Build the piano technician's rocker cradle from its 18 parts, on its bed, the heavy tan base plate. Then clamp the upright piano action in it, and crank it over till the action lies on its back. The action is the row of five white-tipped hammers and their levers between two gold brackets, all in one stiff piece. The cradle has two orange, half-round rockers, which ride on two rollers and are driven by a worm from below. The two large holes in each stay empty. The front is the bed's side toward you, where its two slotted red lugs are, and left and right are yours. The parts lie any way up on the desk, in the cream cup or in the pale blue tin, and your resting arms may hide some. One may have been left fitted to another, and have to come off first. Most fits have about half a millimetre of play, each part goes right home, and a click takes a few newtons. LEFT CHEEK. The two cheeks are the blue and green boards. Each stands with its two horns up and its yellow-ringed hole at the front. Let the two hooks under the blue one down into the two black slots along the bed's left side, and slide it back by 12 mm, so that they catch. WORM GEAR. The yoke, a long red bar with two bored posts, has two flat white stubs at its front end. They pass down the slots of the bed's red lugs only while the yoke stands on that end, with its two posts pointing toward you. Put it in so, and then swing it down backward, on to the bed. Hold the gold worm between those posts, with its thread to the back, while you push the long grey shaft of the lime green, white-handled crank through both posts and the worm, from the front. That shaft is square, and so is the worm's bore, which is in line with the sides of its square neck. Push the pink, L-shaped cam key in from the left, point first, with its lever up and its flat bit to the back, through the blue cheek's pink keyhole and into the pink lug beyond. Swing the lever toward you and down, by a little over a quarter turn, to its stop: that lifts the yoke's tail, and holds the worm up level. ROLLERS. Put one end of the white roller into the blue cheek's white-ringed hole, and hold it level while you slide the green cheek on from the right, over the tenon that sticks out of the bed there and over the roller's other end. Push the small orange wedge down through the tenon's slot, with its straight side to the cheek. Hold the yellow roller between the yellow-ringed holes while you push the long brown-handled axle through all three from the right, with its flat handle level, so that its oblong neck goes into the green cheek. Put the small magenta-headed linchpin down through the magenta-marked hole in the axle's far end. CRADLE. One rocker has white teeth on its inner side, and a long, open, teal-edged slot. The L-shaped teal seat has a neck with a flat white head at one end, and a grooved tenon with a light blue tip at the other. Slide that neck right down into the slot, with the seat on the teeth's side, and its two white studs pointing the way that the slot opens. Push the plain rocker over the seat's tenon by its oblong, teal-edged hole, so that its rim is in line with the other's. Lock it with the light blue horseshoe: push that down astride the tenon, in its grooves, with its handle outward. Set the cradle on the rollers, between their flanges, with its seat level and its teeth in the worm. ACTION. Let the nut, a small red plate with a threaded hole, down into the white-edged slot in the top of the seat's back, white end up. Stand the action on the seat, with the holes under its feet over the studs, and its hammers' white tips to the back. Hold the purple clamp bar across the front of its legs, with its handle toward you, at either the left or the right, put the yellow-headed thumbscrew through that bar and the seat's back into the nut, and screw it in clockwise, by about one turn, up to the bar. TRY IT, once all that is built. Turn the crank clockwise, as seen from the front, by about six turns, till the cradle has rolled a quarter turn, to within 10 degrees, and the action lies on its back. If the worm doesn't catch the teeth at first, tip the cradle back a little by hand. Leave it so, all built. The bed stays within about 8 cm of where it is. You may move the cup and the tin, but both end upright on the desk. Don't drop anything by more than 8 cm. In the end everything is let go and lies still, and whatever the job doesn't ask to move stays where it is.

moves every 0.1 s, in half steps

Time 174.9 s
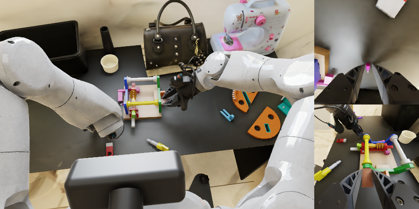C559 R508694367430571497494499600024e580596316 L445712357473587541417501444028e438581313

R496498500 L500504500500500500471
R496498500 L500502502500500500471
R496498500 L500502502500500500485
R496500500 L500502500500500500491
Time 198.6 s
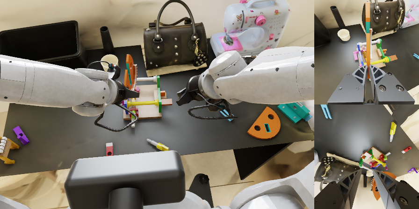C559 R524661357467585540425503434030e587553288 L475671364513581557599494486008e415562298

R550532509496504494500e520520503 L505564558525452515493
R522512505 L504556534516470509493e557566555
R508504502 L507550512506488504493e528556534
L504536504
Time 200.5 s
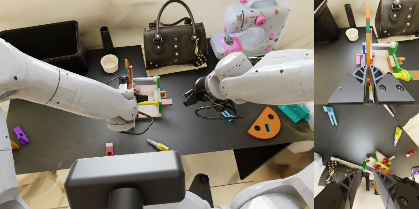C559 R528664358470586540424503435030e589555289 L475686371496575566600501505008e428577311

L500504498
L498504498e492508502
L498504498e492508500
hold
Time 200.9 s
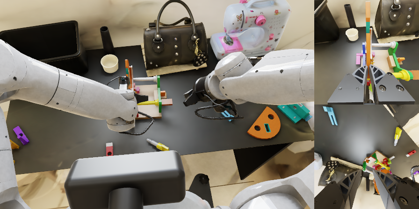C559 R528664358470586540424503435030e589555289 L475687371496575566600501505008e427578311

hold
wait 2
R520506501504488494500
R538512504511476489500
R576522510523458477500
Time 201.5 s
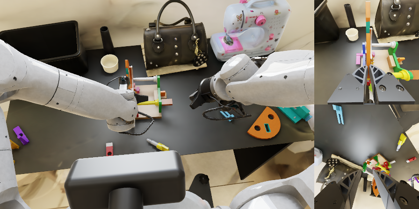C559 R534666359469586541436513425030e590556287 L475687371496575566600501505008e427578311

R603530512532440468500
R626538511532434460500
R632540511535432456500
R634540512535432454500
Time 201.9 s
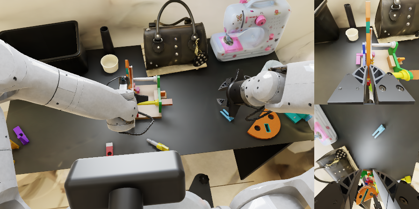C559 R557673362470582548489548413030e592556286 L475687371496575566600501505008e427578311

R634540512535432452500
R633540514535432450505
R634540512535432450505
R632540511533434448500
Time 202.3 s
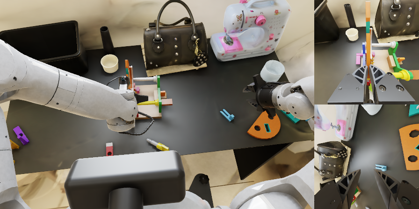C559 R584680365473578556552561440035e591562293 L475687371496575566600501505008e427578311

R632540511533436446500
R630538511533436446500e384576646
R632546505530426434500e404616631
R634550504528426429500e466632576
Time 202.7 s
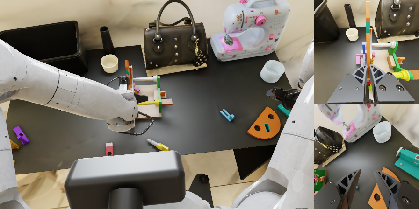C559 R610687369476573564591540490035e580578311 L475687371496575566600501505008e427578311

R630548503528432433500
R624540507527438439500
R618538507525444443500
R586528505518460457500e529600484
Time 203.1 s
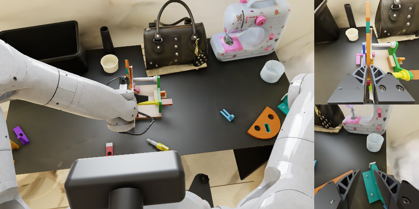C559 R634695371478569569594496534035e586600312 L475687371496575566600501505008e427578311

R558518501512474473500e517578485
R524512499503484486500
R506504498500496496500
hold
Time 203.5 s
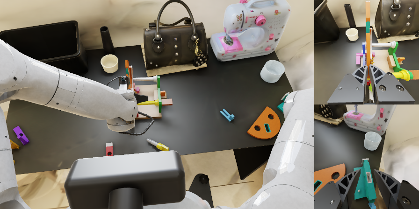C559 R639697371479569569590486542035e588609310 L475687371496575566600501505008e427578311

hold
hold
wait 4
R498506504
R497512510
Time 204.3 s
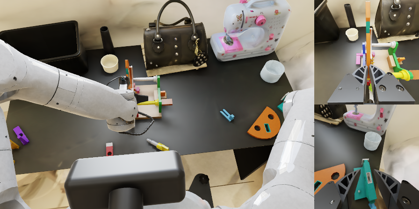C559 R639697371479569569590486542035e588610310 L475687371496575566600501505008e427578311

R493520520500498500500
R488526527e492548496
R491524524e490548495
R489528513
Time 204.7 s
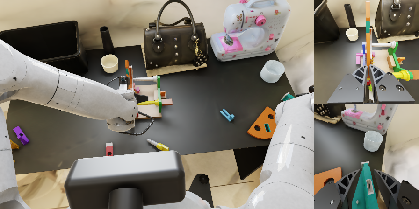C559 R637702376478569569590486542035e586616310 L475687371496575566600501505008e427578311

R493516512
R496510508
R498506504
R500504502
